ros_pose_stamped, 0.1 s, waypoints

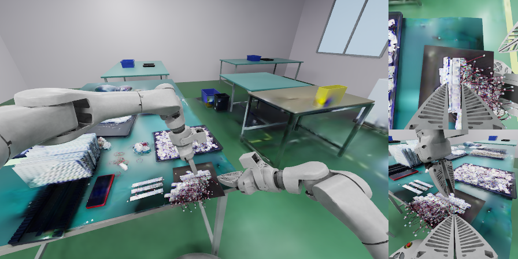R 355 -86 87, 54 61 -58, 75 -66 0, 0. L 428 25 66, 8 -25 -96, -97 -26 -1, 28. Base. Camera -115 26 598, 87 0 -50, 0 -100 0
right_pose: {position: {x: 0.3550, y: -0.0858, z: 0.0872}, orientation: {x: -0.808, y: -0.368, z: -0.419, w: 0.190}}
right_gripper: {position: 0.0000}
left_pose: {position: {x: 0.4277, y: 0.0249, z: 0.0661}, orientation: {x: 0.787, y: -0.603, z: 0.108, w: 0.077}}
left_gripper: {position: 0.0277}
base: {forward: 0.0000, left: 0.0000, turn_left: 0.000}

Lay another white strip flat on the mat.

right_pose: {position: {x: 0.3544, y: -0.0855, z: 0.0868}, orientation: {x: -0.808, y: -0.371, z: -0.415, w: 0.194}}
left_pose: {position: {x: 0.4239, y: 0.0191, z: 0.0529}, orientation: {x: 0.788, y: -0.602, z: 0.105, w: 0.079}}
left_gripper: {position: 0.0279}
